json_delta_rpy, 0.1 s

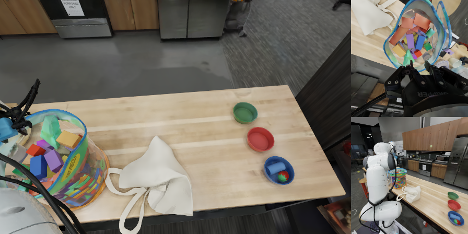R 575 355 360, 16 5 -99, -25 97 1, 45. Camera 229 -10 826, 51 -14 -85, -27 -96 0

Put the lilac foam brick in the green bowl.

{"arm": {"grip": 0.50}}
